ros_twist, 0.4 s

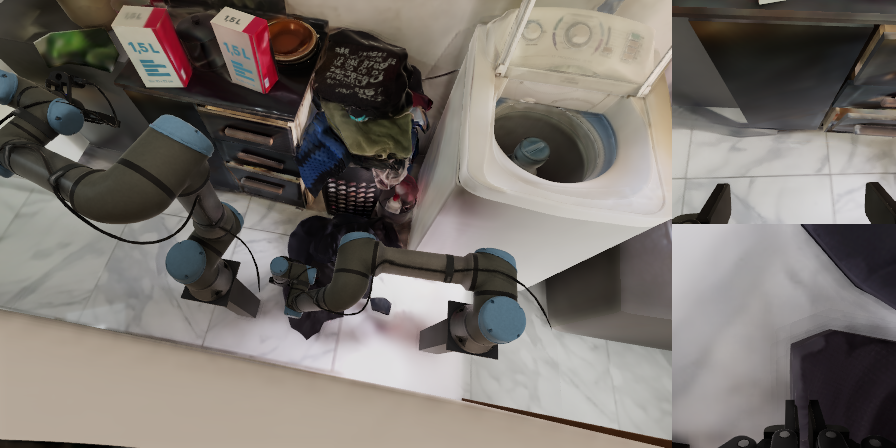R 133 294 82, -1 6 -100, 10 -99 -6, 9. L 374 826 866, 48 -1 -88, -2 -100 1, 88. Camera -210 -33 1681, 41 8 -91, 18 -98 0

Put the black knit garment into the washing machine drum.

right_twist: {linear: {x: -0.063, y: -0.036, z: 0.101}, angular: {x: 0.00, y: 0.00, z: 0.00}}
right_gripper: {position: 0.000}
left_twist: {linear: {x: 0.000, y: 0.000, z: 0.000}, angular: {x: 0.00, y: 0.00, z: 0.00}}
left_gripper: {position: 0.088}
